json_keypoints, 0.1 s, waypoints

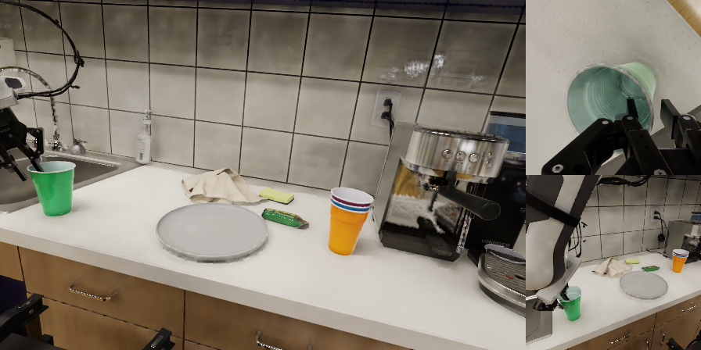R 460 361 106, 24 -28 -93, -64 67 -37, 29. Camera -22 -263 336, 94 16 -29, 20 -97 10
{"arm": {"points": [430.7, 394.8, 217.4, 475.4, 344.3, 115.2, 444.2, 377.2, 96.9]}}

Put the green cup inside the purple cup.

{"arm": {"points": [429.4, 395.1, 215.6, 474.4, 347.0, 112.5, 443.6, 379.6, 95.1]}}
